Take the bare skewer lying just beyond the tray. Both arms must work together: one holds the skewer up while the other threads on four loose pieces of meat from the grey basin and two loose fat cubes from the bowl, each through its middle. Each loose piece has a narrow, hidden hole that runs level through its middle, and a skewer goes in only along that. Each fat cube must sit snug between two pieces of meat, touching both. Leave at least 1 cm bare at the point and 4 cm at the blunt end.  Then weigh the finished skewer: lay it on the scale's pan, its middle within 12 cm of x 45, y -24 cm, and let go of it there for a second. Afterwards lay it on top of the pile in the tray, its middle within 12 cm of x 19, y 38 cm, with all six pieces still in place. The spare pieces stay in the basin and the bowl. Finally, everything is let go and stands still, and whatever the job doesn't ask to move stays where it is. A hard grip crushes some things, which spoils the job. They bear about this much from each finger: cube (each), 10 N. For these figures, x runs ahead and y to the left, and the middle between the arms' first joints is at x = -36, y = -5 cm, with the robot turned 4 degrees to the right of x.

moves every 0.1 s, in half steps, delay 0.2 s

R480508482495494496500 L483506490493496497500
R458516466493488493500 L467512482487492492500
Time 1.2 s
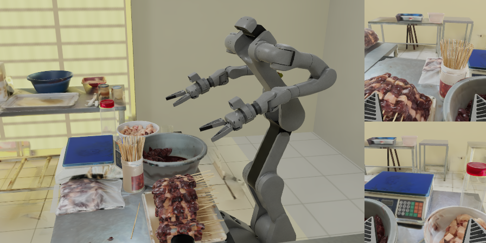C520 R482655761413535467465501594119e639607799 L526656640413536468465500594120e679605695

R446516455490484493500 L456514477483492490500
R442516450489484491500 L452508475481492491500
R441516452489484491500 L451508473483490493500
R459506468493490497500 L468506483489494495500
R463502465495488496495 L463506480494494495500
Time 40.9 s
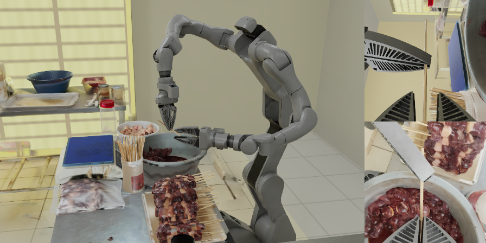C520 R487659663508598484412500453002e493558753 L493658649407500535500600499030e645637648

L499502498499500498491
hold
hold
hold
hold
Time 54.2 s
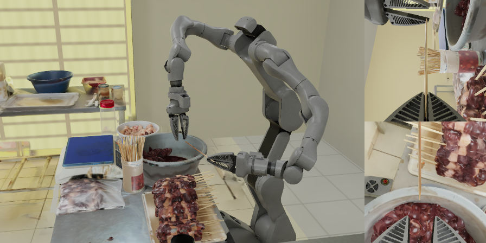C520 R499669658508598483411500454031e496559747 L527668605406501535501600499003e642614623

R508522531502534499508
R508522531502534499505
R507522530503534498507
R505520528502534496506
R506524525500536497507
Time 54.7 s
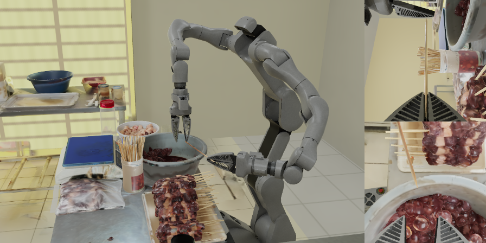C520 R500674664502598482401499484041e493564751 L527668605406501535501600499003e642614623

R505530524500536500505
R503538518500532500500
R502540513499528498500
R503534510500522497500
R504528509500516497500
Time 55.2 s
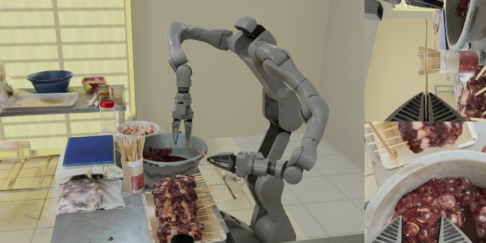C520 R500681669497598482401499515048e491568756 L527668605406501535501600499003e642614623

R504524505499514498500
R505522506500512497500
R505518506502508499500
R502516503500508500500
R506514501499506498500
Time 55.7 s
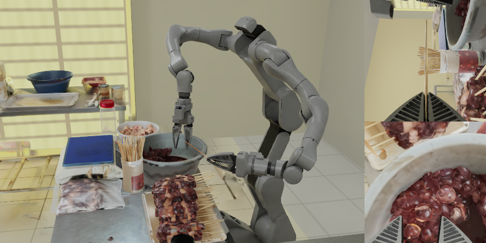C520 R500687671495598483404500527048e490572758 L527668605406501535501600499003e642614623

R506514505500506497500
R505514506502506499500
R504512505502506499500
R507508503
R506504501e498512504
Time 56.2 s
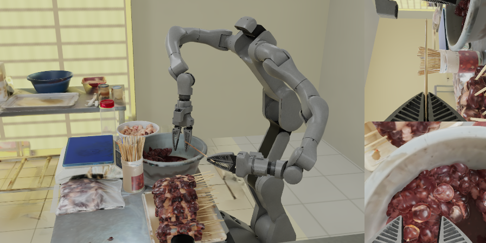C520 R499690672493598483405499532048e490573758 L527668605406501535501600499003e642614623

R503502500e499512506
R506502501
hold
hold
R500526497
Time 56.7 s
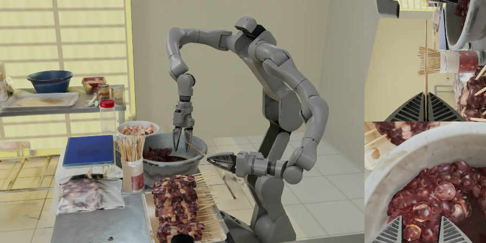C520 R500691672494598484406499534048e490575758 L527668605406501535501600499003e642614623

R501546494
R505542496
R504534495
R500532493
R501532494
R502522496e503524500
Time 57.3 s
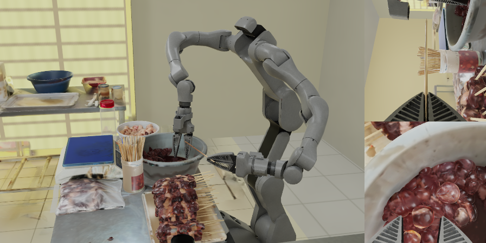C520 R500699671494599484406499533048e491581756 L527668605406501535501600499003e642614623

R500518497e502522503
R500516497
R500514497
R503512498
R502512499
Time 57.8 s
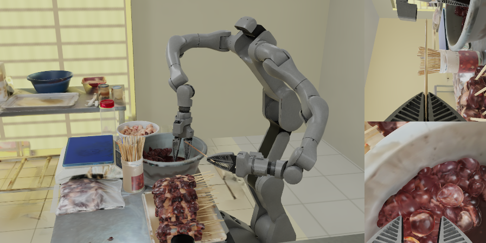C520 R499704670494598484406500534048e492585756 L527668605406501535501600499003e642614623

R500512500
R500514500
R501510502
R503506500
hold
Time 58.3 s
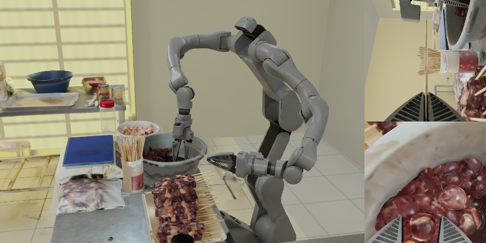C520 R499707670494598484406500534048e492587755 L527668605406501535501600499003e642614623

R501502502499500498482
R500502500499500498482
R500502500500502500493
hold
hold
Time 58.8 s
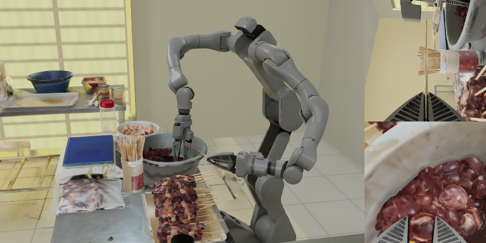C520 R499707670494598484406500534032e492587755 L527668605406501535501600499003e642614623

hold
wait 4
R501488504
R502478506
R501462504
R500452503
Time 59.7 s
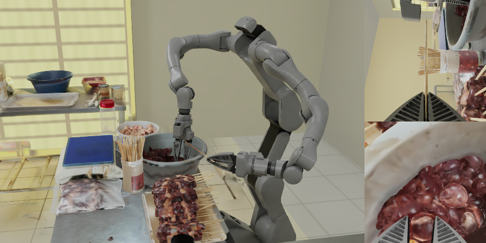C520 R500706670494599484406500535032e492587756 L527668605406501535501600499003e642614623

R497468502
R497486500
R499494498
R500494500
R500494500
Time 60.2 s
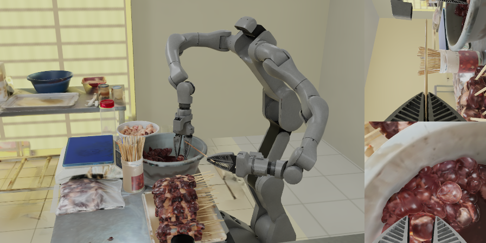C520 R500701671494598484406500535032e491583757 L527668605406501535501600499003e642614623

R500494497
hold
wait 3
R497490500500490500500
R497480500500482500500
R496466498498472501500
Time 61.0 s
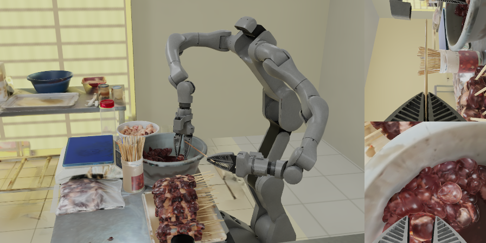C520 R500700671495599484406500533032e491582757 L527668605406501535501600499003e642614623

R496458498498466501500
R497456502500466500500
R495458504500466500500
R497456500500464500500
R499456496500464500500
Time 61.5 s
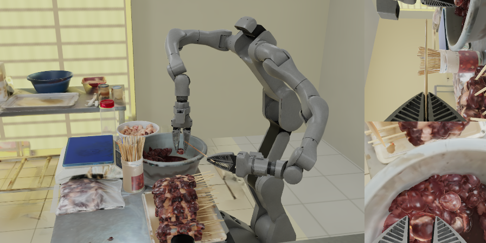C520 R500692670499598482401500510032e490577757 L527668605406501535501600499003e642614623

R498456484500466500500
R501454474500466500500
R502452464500466503500
R501450460500464503500
R502450454498464501500
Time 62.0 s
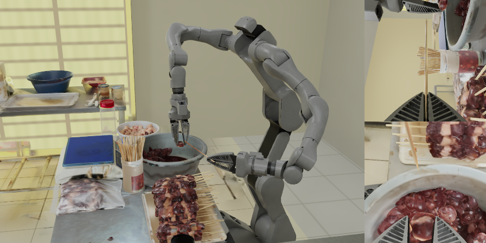C520 R499679666505598482403501475032e492568754 L527668605406501535501600499003e642614623

R500452456498466501500
R500472473498480501500
R499492491500492500500
hold
hold
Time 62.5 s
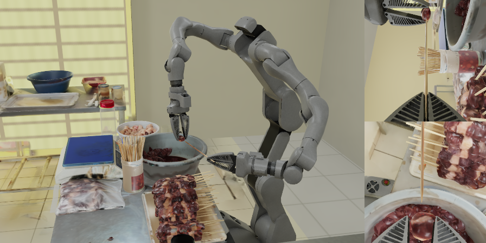C520 R500669658509598483412500452032e496560748 L527668605406501535501600499003e642614623

hold
hold
hold
hold
hold
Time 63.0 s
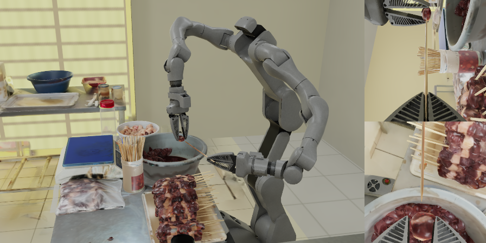C520 R500669658509598484413500451032e496560747 L527668605406501535501600499003e642614623

R500498497
R500494497
R504496495
R506498491
R506498491
R509498491
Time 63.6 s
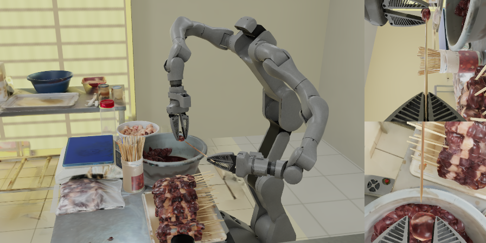C520 R500669657509598484413500451032e496560747 L527668605406501535501600499003e642614623

R509498491
R508500494
R510500493
R511500492
R510500493
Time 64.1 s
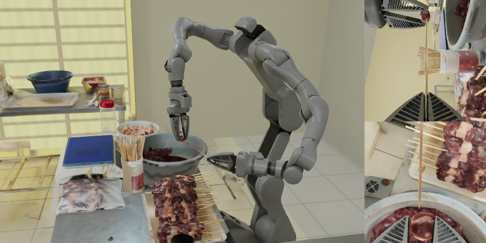C520 R500669655509598484413500451032e497560745 L527668605406501535501600499003e642614623

R510500493
R511500492
R513500491
R511500495
R511500495e499516496
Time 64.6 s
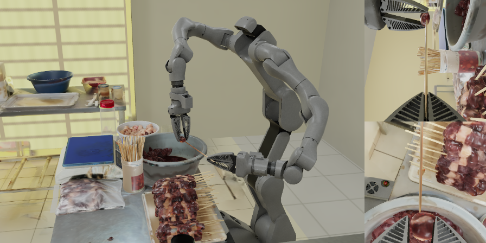C520 R502668653509598484413499451032e498561743 L527668605406501535501600499003e642614623

R511500492e501518494
R510504493
R508502494
R508500494
R509500491
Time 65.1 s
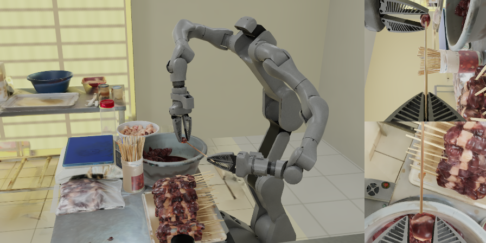C520 R503668651509598484413500451032e499563741 L527668605406501535501600499003e642614623

R509500491
R508500494
R507500493
R509500491
R510500490
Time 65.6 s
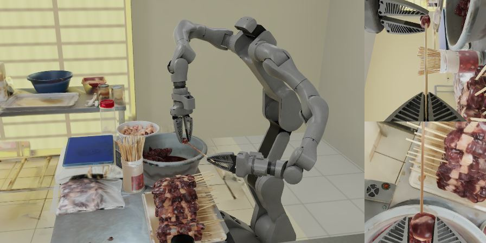C520 R504668649509598484413500451032e500564739 L527668605406501535501600499003e642614623

R508500494e502516496
R508500494e502518496
R509504496
R510502490
R510500490
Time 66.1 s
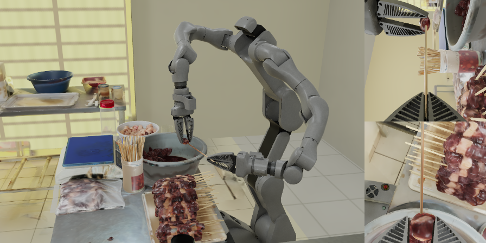C520 R505668647509598484413500451032e501566738 L527668605406501535501600499003e642614623

R500500500500500500500
R500500500
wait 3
R506500501
R508498501
R510498497
R511498492
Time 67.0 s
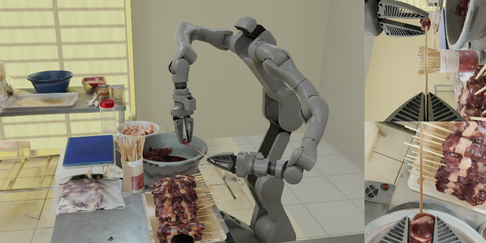C520 R505669647508598484413499451032e502567737 L527668605406501534501600499003e642614623

R513498488
R517498486
R500500500500500500500
R500500500
hold
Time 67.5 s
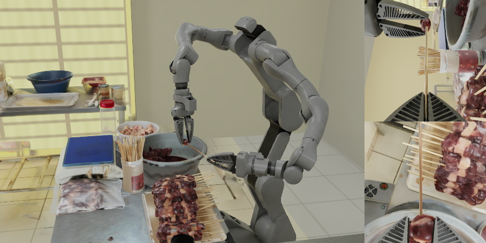C520 R505669646507599485412499452032e503567735 L527668605406501534501600499003e642614623

hold
hold
R502500499500500500511
R502500499500500500511
R500500500500500500506
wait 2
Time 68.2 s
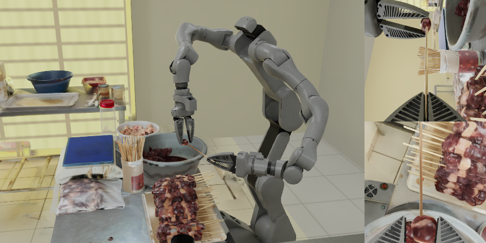C520 R505669646507599485412499452041e503567736 L527668605406501535501600499003e642614623

hold
R504500505499500498500
R506500508498500497500
R507500507
R507502503
R506500501
R504500499500500497489
